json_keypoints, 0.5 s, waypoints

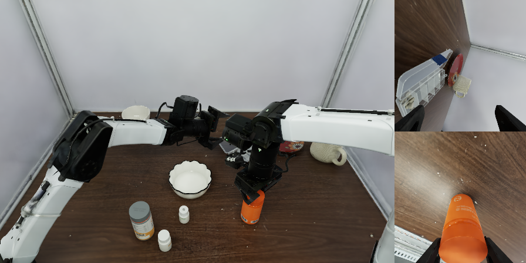R 206 -155 108, 0 -1 -100, 62 -78 1, 50. L 484 -92 114, 47 -81 -36, 33 -21 92, 85. Camera -193 -8 648, 78 1 -63, 1 -100 0
{"right": {"points": [205.8, -154.1, 228.5, 184.3, -127.6, 108.2, 228.0, -182.4, 108.7]}, "left": {"points": [427.1, 4.9, 156.9, 501.4, -102.9, 162.4, 466.4, -80.6, 65.7]}}

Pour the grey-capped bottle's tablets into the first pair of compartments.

{"right": {"points": [205.4, -154.0, 223.2, 175.5, -118.5, 102.7, 234.6, -193.0, 103.7]}, "left": {"points": [427.8, 5.7, 156.5, 502.2, -102.3, 162.7, 466.6, -80.1, 65.0]}}
